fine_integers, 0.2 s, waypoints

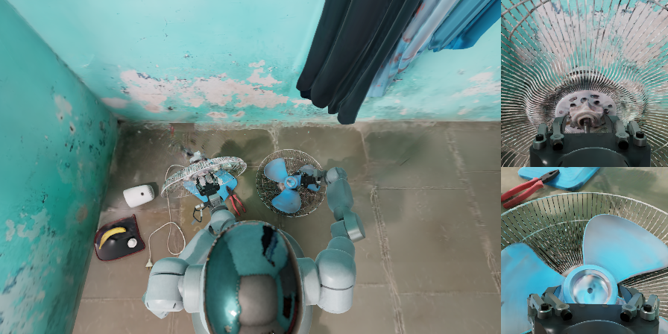R 480 -244 41, 12 66 -74, 98 -19 0, 86. L 431 220 342, 81 39 -44, 39 -92 -11, 56. Camera 69 3 1450, 34 0 -94, -1 -100 0
47988,-24400,4135,-19812,-16399,-7583,8602,43094,22000,34197,-24035,-4009,-14544,5645

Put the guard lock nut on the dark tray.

48018,-24530,4224,-19816,-16401,-7595,8955,43010,21978,34110,-24013,-4000,-14576,3972
